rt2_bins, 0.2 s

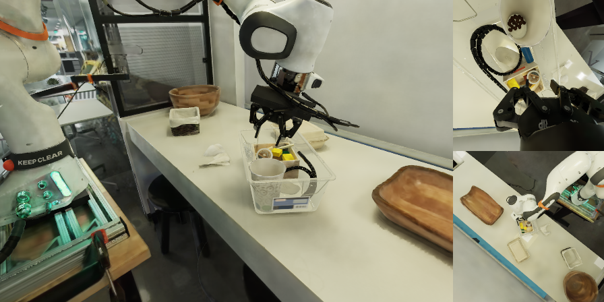R 497 -311 139, 2 34 -94, -44 85 30, 60. Camera 19 -696 406, 57 69 -45, 75 -66 -6

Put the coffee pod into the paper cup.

0 129 128 128 128 128 128 82
